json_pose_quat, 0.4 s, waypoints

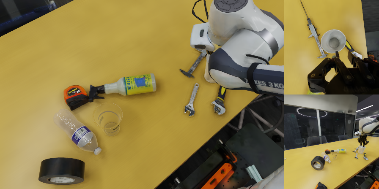R 392 -168 148, 6 -31 -95, -99 8 -9, 33. Camera 128 352 829, 41 -31 -86, -60 -80 0
{"arm": {"position": [0.392, -0.168, 0.148], "rotation": [0.082, 0.664, -0.731, 0.135], "gripper": 0.033}}

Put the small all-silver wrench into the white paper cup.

{"arm": {"position": [0.417, -0.123, 0.082], "rotation": [0.061, 0.856, -0.502, 0.105], "gripper": 0.035}}
